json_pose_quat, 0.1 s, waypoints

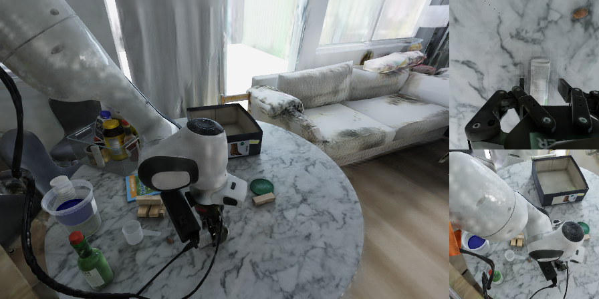R 489 -274 24, 0 1 -100, 43 90 1, 58. Camera 200 -513 570, 68 46 -57, 56 -83 1
{"arm": {"position": [0.489, -0.274, 0.024], "rotation": [0.001, -0.223, -0.975, -0.004], "gripper": 0.058}}

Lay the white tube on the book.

{"arm": {"position": [0.492, -0.278, 0.018], "rotation": [0.001, -0.224, -0.975, -0.002]}}
